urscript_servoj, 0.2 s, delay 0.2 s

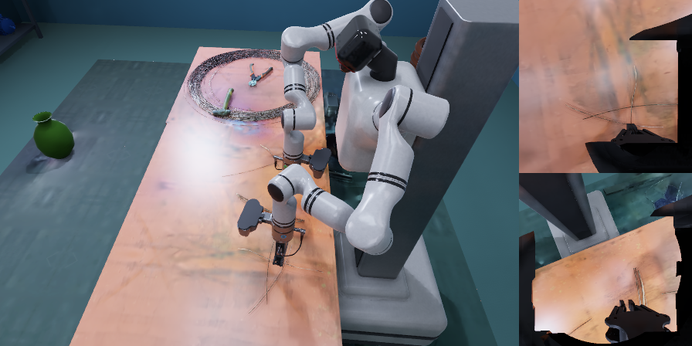R joints 99 117 -162 -67 -92 -60 115, 208 60 43, 0 -1 -100, 34 94 -1, 12. L joints -15 -80 120 105 127 85 -207, 225 298 42, 0 0 -100, -22 -98 0, 1. Camera 244 816 930, 6 -70 -71, -100 -8 0
servoj([1.7308, 2.0403, -2.8266, -1.1715, -1.6108, -1.0511, 2.0122]) # right
rq_move(206) # right
servoj([-0.2700, -1.3954, 2.0997, 1.8297, 2.2110, 1.4798, -3.6078]) # left
rq_move(249) # left

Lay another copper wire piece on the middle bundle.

servoj([1.5588, 1.9108, -2.8185, -1.3652, -1.7498, -1.0933, 2.1883]) # right
rq_move(205) # right
servoj([-0.3958, -1.5095, 2.1539, 1.8432, 2.2590, 1.5667, -3.7305]) # left
rq_move(255) # left
